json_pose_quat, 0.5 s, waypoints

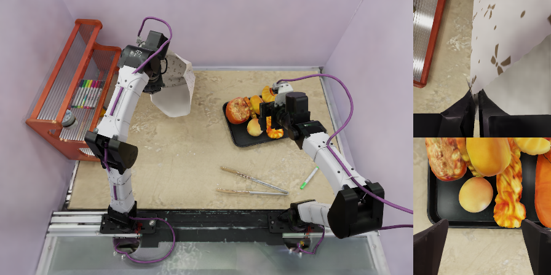R 356 -226 173, 75 19 -63, 24 -97 -1, 87. L 410 216 274, 49 25 -83, 27 -95 -12, 4. Camera -155 24 977, 47 -1 -88, -1 -100 0
{"right": {"position": [0.356, -0.226, 0.173], "rotation": [0.058, -0.896, -0.106, -0.428], "gripper": 0.087}, "left": {"position": [0.410, 0.216, 0.274], "rotation": [0.098, -0.950, -0.115, -0.272], "gripper": 0.004}}

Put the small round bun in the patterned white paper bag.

{"right": {"position": [0.357, -0.202, 0.110], "rotation": [0.009, -0.906, -0.029, -0.421], "gripper": 0.086}, "left": {"position": [0.409, 0.215, 0.276], "rotation": [0.097, -0.950, -0.112, -0.275], "gripper": 0.000}}
